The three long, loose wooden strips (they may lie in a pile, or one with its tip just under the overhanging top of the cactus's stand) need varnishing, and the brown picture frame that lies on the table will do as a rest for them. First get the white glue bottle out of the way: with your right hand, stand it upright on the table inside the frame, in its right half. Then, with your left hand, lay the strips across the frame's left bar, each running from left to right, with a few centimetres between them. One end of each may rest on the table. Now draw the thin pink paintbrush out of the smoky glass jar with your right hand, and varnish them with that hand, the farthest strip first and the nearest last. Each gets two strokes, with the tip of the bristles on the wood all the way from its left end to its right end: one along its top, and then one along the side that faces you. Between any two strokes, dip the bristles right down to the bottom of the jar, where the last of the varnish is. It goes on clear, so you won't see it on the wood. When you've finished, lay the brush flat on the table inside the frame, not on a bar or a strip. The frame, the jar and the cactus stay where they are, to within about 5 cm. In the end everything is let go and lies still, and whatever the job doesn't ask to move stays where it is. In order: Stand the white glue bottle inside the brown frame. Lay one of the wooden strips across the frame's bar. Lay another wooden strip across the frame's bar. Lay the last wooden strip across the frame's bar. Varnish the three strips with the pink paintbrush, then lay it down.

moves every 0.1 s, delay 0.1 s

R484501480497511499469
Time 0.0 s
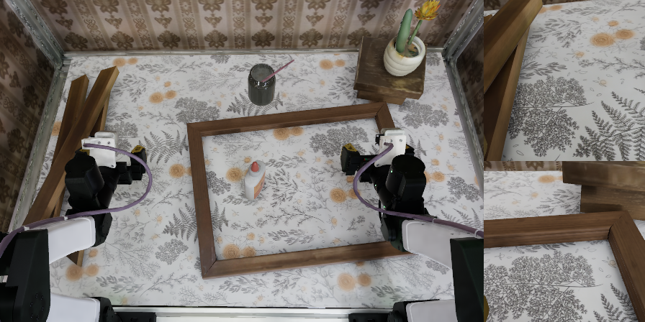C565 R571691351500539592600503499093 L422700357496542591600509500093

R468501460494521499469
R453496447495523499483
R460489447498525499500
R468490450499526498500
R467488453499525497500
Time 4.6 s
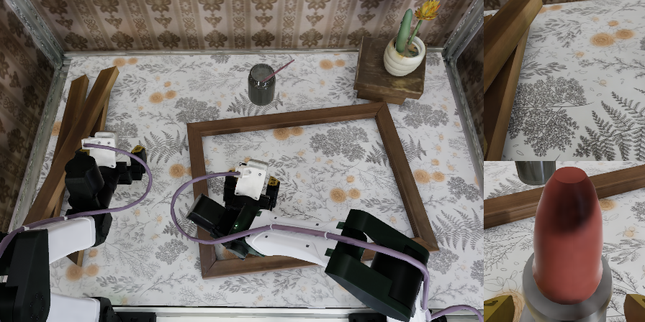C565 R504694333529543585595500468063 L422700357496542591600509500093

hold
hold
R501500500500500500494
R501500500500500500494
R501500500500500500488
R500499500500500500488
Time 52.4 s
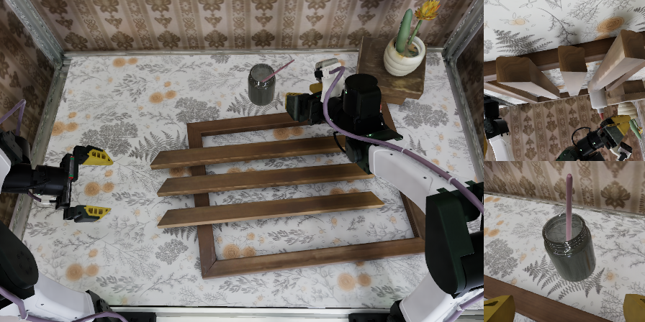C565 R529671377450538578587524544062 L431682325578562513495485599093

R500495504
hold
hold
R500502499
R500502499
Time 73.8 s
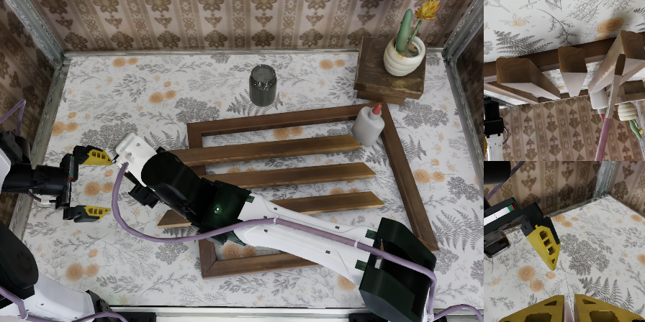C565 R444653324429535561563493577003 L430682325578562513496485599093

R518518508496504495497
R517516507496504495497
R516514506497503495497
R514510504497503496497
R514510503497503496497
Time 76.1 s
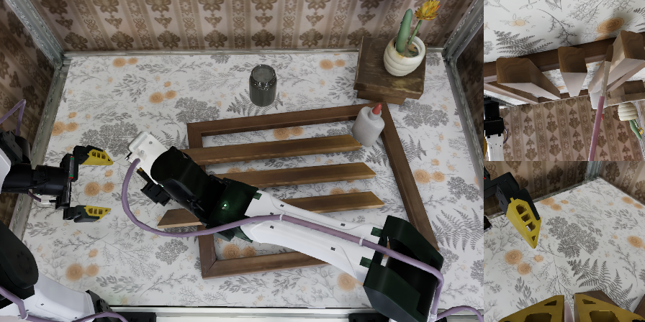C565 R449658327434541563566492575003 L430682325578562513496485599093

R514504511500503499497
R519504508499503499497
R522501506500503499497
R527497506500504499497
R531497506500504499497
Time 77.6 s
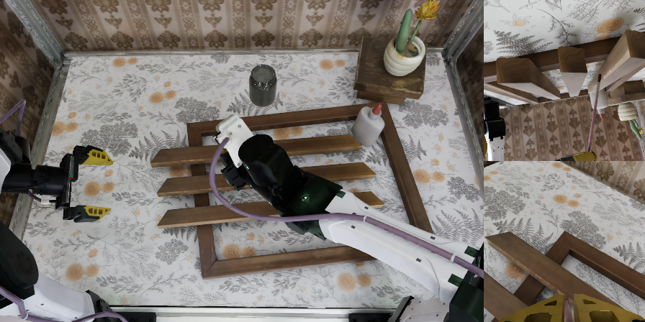C565 R490661336451547574581492559003 L430682325578562513496485599093

R541506507500507498497
R541507506500508497497
R540506506500508497497
R541506506500508497497
R542508507500509497497
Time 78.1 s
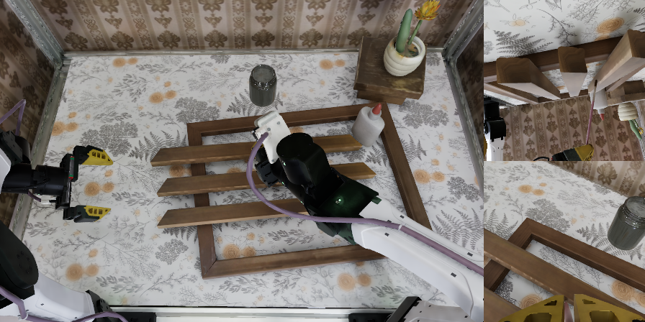C565 R507662338460547579587492549003 L430682325578562513496485599093

R543508507500509497497
R542508508499510497497
R541508508499510497497
R541507508499510497497
R542508508500510497497
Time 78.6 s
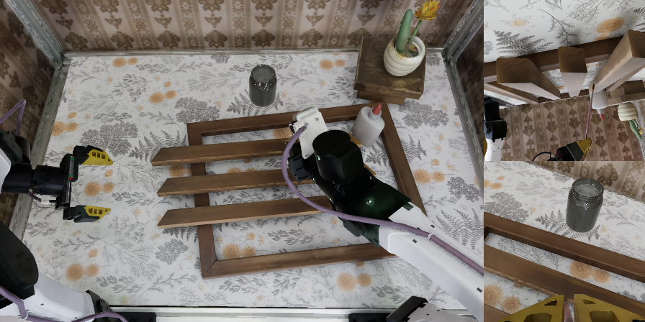C565 R525663341472548583593493536003 L430682325578562513496485599093

R542508508499511497497
R540508509499510496497
R539507509499510496497
R540508509499511496497
R540508509498511496497
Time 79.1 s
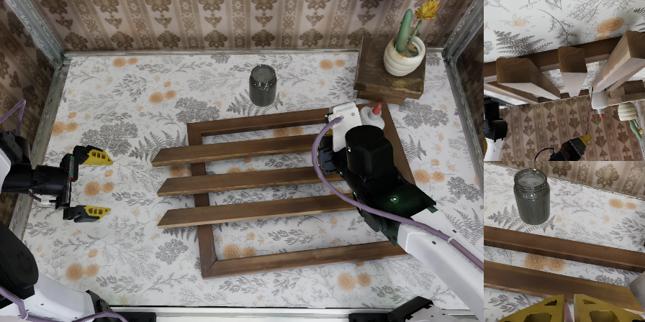C565 R544664345488549586598493518003 L430682325578562513496485599093

R539508510498511496497
R537508510498510496497
R534508510497510496497
R530507508497508496497
R526507507496507496497
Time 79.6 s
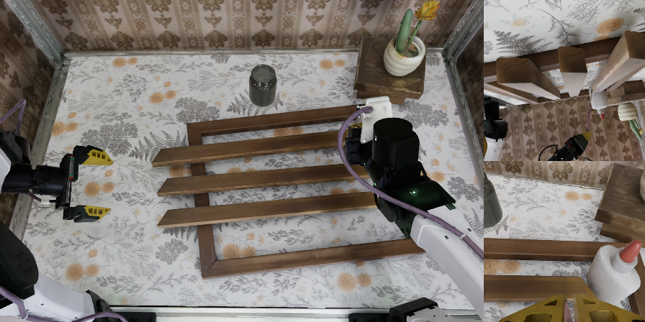C565 R558665349501550587600492504003 L430682325578562513496485599093

R520502502495505496497
R515497499494503496497
R509485498496502496497
R507474498499501497497
R504472500502500498497
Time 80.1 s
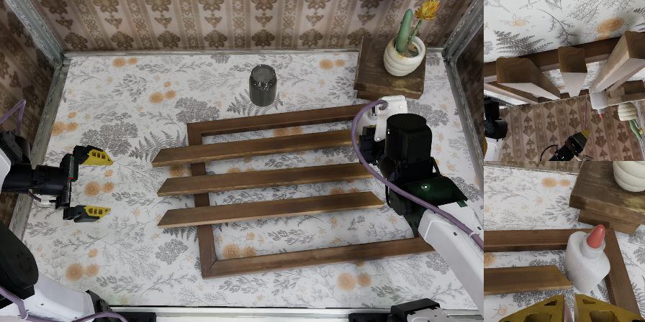C565 R565664348507555583600491497003 L430682325578562513496485599093

R504475502503500498497
R502485503502500498497
R500491504
R500492504
R500492504
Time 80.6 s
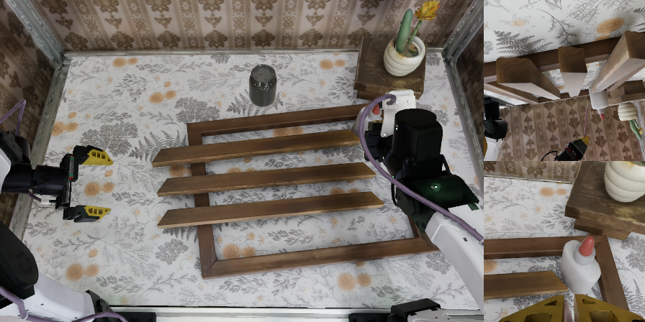C565 R566660347508553584600491496003 L430682325578562513496485599093

R500491504
R500491504502499498497
R500492504
R500496503
R500498502
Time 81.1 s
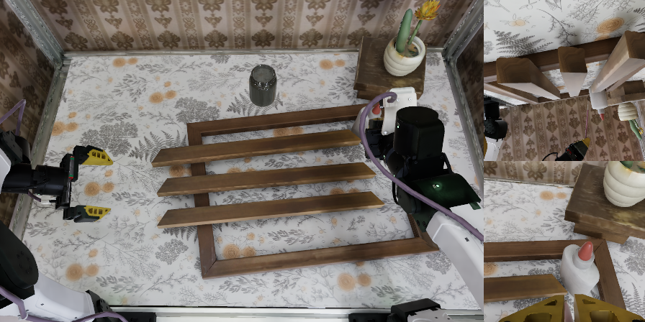C565 R566658348508552585599490497003 L430682325578562513496485599093

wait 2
R500502501
R500502501
R500502501
R500502501
R500502501
R500502501
R500502501
hold
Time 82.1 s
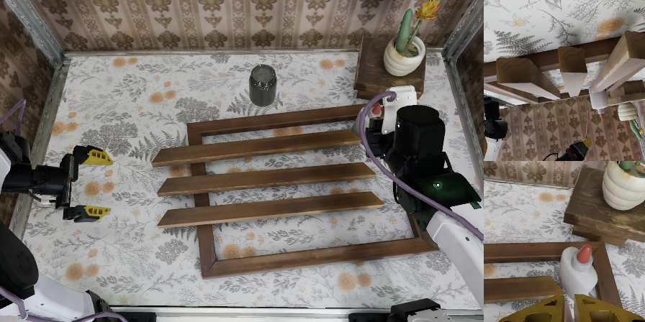C565 R566658348508552585599489497003 L430682325578562513496485599093

hold
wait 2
R480488506500497501497
R461477512501493502497
R444468523503489504497
R438468528504486506497
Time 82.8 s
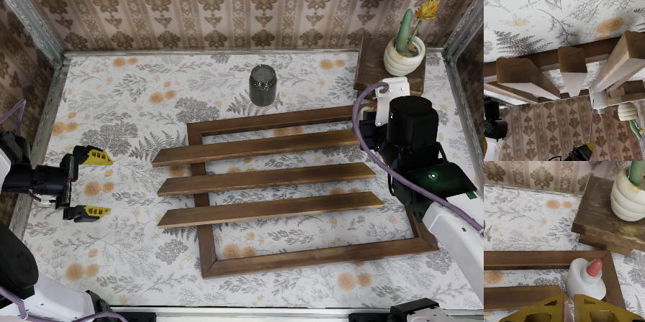C565 R560653352504550586599489501003 L430682325578562513496485599093

R441477533502486507497
R440482535501485507497
R437483536501484507497
R434481536502483508497
R435480536502482507497
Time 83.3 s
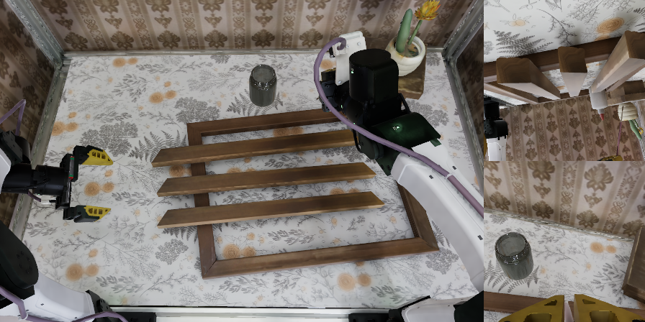C565 R539643369488545588598493517003 L430682325578562513496485599093

R437482535502482507497
R444493531500485505497
R451505527498487503497
R462523520495490500497
R470535515493492499497
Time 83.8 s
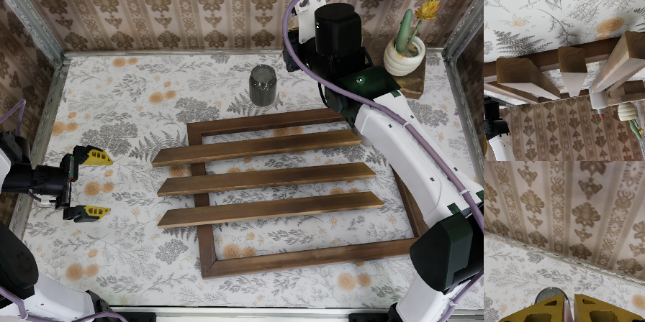C565 R521636386473539588595499530003 L430682325578562513496485599093

R477544510491494497497
R479546508491494497497
R480545507491495497497
R480545507490495497497
R480542506491495497497
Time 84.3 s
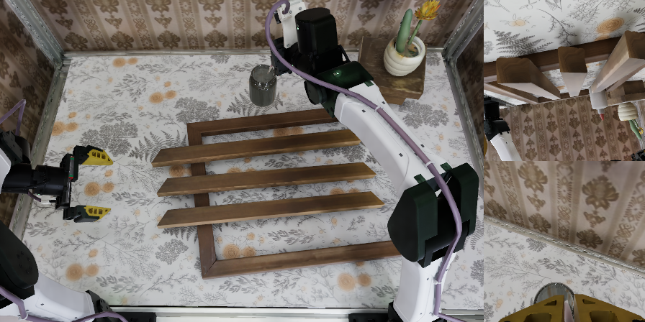C565 R516653394473548583595499532003 L430682325578562513496485599093

R481540505491495498497
R482536502492495498497
R483531501493496498497
R485524498494496499497
R485518497495496499497
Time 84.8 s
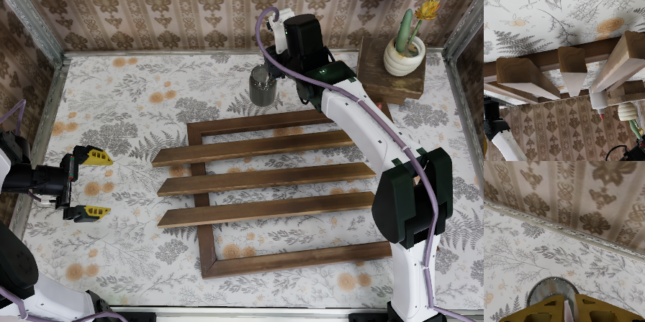C565 R514663398474554580595498532003 L430682325578562513496485599093

R486514495496496500497
R486512494496496500497
R487512493496496500497
R487512493496496500497
R487512493496496500497
R487512493496496500497
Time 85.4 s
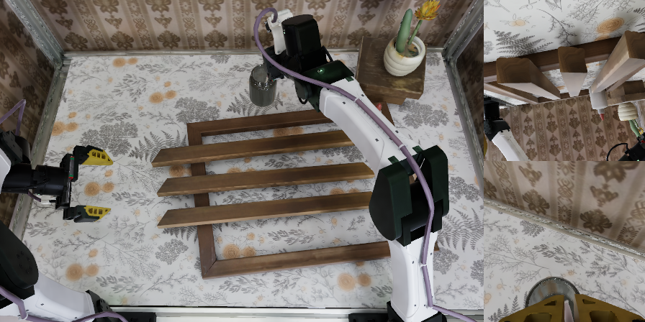C565 R514664399474554580595498533003 L430682325578562513496485599093

R488511494496496500497
R492508495497497500497
R497503498
hold
hold
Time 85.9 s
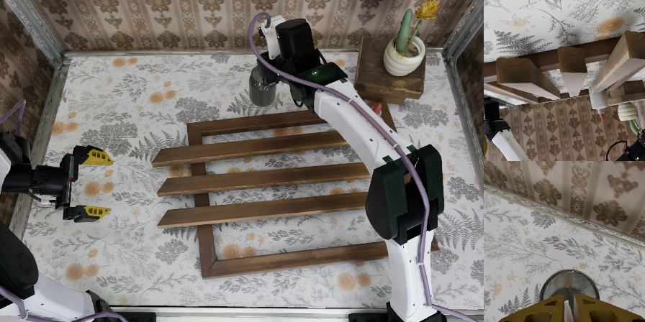C565 R510667397471557576593500536003 L430682325578562513496485599093

hold
R502499501
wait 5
R504475492505500502497
R508451484509500504497
R511434477512500505497
R513416473515500506497
R510410470515501509497
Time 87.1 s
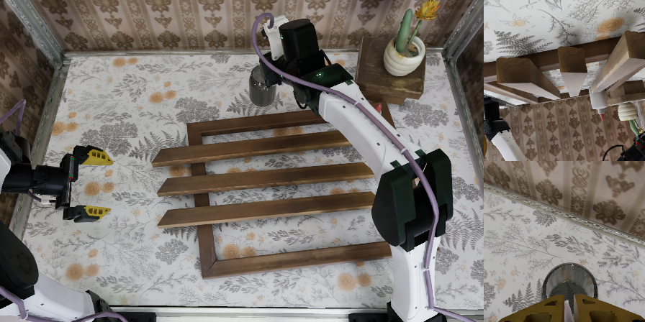C565 R512659393470554578593500536003 L430682325578562513496485599093

R508418468512502510497
R496444463505504513497
R484466459498505516497
R471489453492505517497
R466498451489505518497
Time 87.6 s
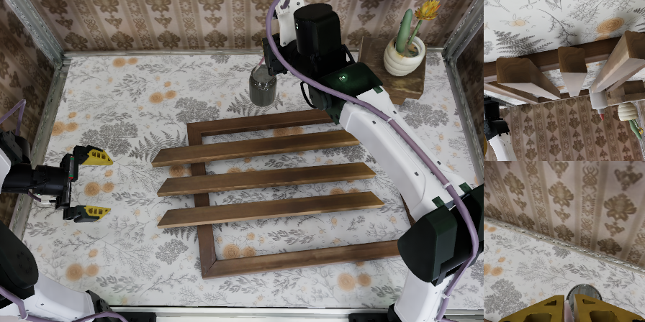C565 R510638382464543583593508536003 L430682325578562513496485599093

R468502451488506518497
R470500451488507519497
R471498451488508519497
R471497452489508520497
R471498453489509520497
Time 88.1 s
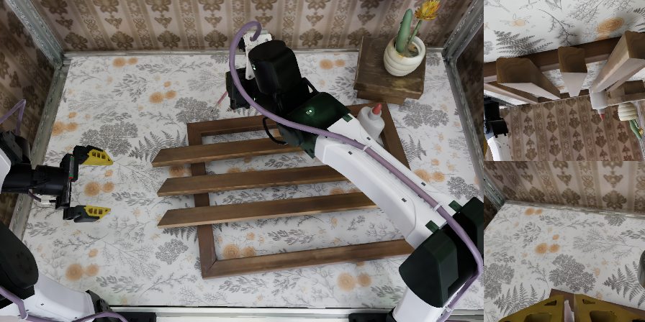C565 R490644362455550574589533532003 L430682325578562513496485599093

R471500454489509520497
R470498456490509521497
R470496458491508521497
R474494462493508520497
R477492466494508519497
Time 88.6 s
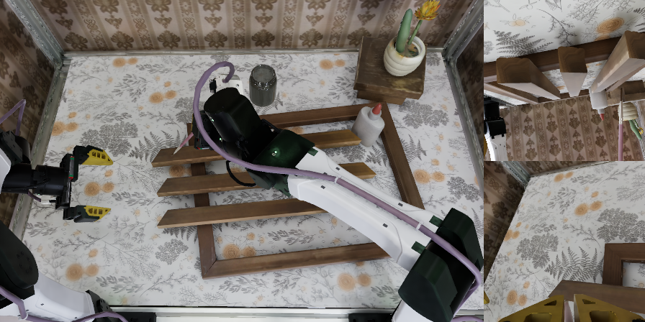C565 R475653345449555566584550523003 L430682325578562513496485599093

R485494472496506514497
R492495477497504510497
R503497485499503505497
R510497490499502502497
R514494495
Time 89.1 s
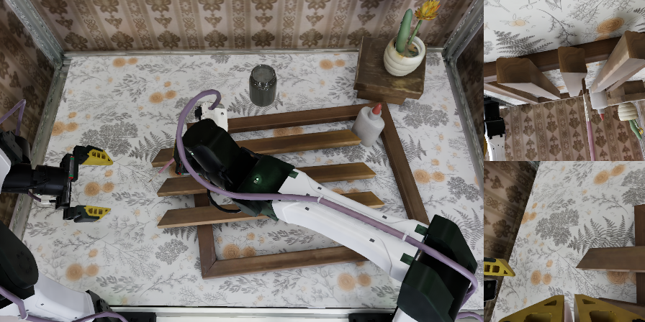C565 R468658335445557561580557518003 L430682325578562513496485599093

R517491498501503502497
R517490499501502502497
R514489498501502502497
R513489498501502502497
R513490498501502502497
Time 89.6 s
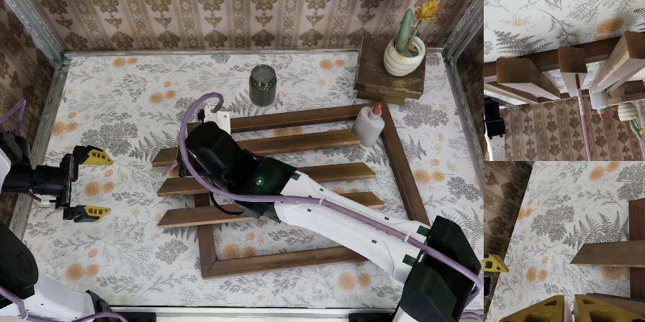C565 R469659334446558561581557518003 L430682325578562513496485599093

R513490498501502502497
R513490498501502502497
R512490498501502502497
R510489499501502502497
R505492500
R503499501
R501504501
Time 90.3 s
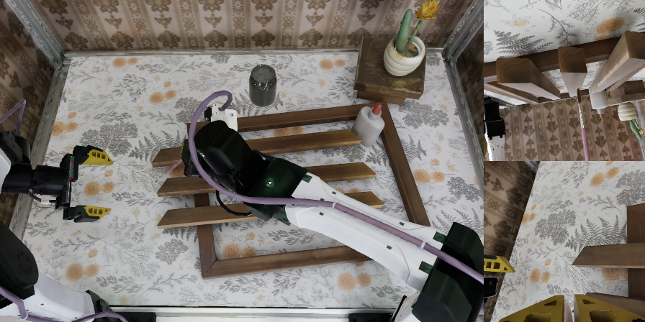C565 R472656333445556562579558518003 L430682325578562513496485599093

R501505501
R500503501
R500503501
R500502501
R500502501
R500502501
R500502501
R500502501
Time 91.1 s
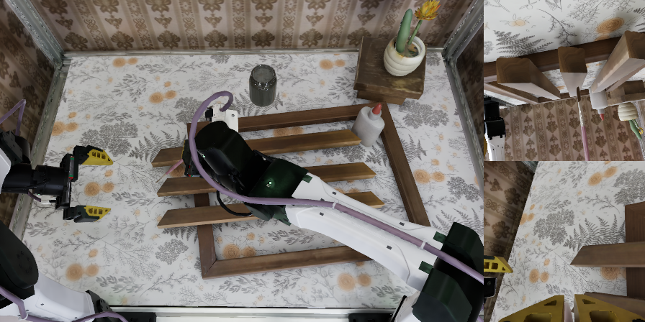C565 R473656334446557562580558517003 L430682325578562513496485599093

R499502500
R499502500
R501507500
R503512500499500498497
R505515500498500497497
R505512501
